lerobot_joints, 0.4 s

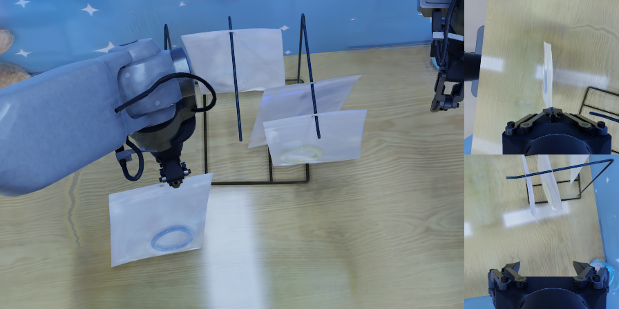R joints 85 56 -145 82 61 -13 -66, 503 -396 357, 0 1 -100, 98 -21 0, 88. L joints -67 -88 114 -89 85 -42 -44, 425 -4 275, -17 -2 -99, 97 17 -17, 2. Camera 100 -44 1328, 32 -5 -95, -14 -99 0
{"right_j1.pos": 85.4, "right_j2.pos": 55.7, "right_j3.pos": -144.9, "right_j4.pos": 81.6, "right_j5.pos": 61.3, "right_j6.pos": -13.2, "right_j7.pos": -66.2, "right_grip.pos": 99, "left_j1.pos": -66.9, "left_j2.pos": -87.9, "left_j3.pos": 114.0, "left_j4.pos": -88.8, "left_j5.pos": 84.9, "left_j6.pos": -41.6, "left_j7.pos": -44.1, "left_grip.pos": 2}

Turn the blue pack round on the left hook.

{"right_j1.pos": 85.4, "right_j2.pos": 55.7, "right_j3.pos": -144.9, "right_j4.pos": 81.6, "right_j5.pos": 61.3, "right_j6.pos": -13.2, "right_j7.pos": -66.2, "right_grip.pos": 100, "left_j1.pos": -62.1, "left_j2.pos": -91.6, "left_j3.pos": 116.5, "left_j4.pos": -76.4, "left_j5.pos": 94.2, "left_j6.pos": -35.6, "left_j7.pos": -60.5, "left_grip.pos": 0}
